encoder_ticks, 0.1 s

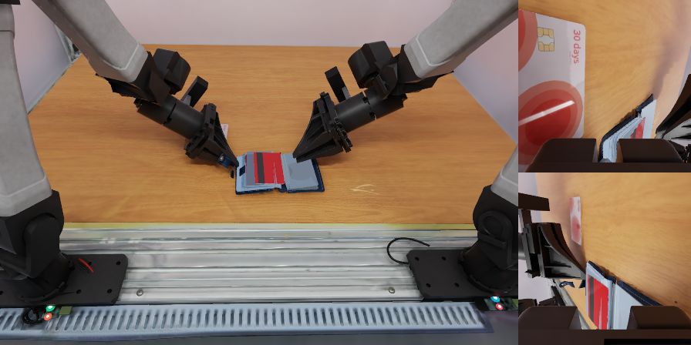R joints 20 102 42 -3 -51 32, 222 -66 42, 0 83 -55, 2 -55 -83, 11. L joints -22 109 45 -1 47 -35, 235 60 12, 1 -79 -62, 3 -62 79, 0. Camera -196 31 425, 70 -3 -71, -3 -100 2
2278,3205,2525,2019,1463,2416,11,1800,3284,2560,2041,2581,1649,0

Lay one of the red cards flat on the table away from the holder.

2283,3263,2512,2090,1420,2440,12,1797,3286,2556,2037,2558,1650,0
